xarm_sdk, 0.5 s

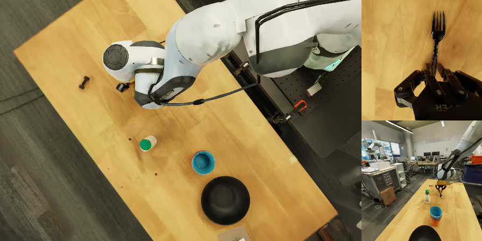R 555 -287 13, -1 0 -100, 95 30 -1, 26. Camera 545 -34 1166, -3 -3 -100, -81 58 1
arm.set_servo_cartesian([555.1, -287.3, 12.7, -179.5, 0.0, 107.6])
arm.set_gripper_position(261)

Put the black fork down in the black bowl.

arm.set_servo_cartesian([557.1, -285.9, 26.8, -180.2, 0.0, 107.1])
arm.set_gripper_position(0)
